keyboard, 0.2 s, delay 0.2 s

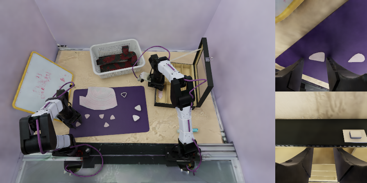R 191 953 572, 1 100 -2, 11 2 99, 37. L -321 975 318, 1 100 0, 60 0 80, 40. Camera 990, 4 87 49, 100 -4 0

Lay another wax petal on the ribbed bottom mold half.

R> f2 s1 x3 L> r2 x16
